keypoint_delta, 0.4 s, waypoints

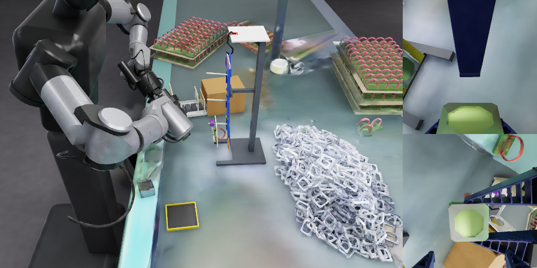R -92 790 1028, -5 71 71, -58 -60 56, 57. L -96 833 1078, 58 60 -55, -81 39 -44, 44. Camera 962, -1 63 78, 100 1 0

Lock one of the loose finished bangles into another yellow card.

R498536534504500500498494503 L499500499510495505490505494
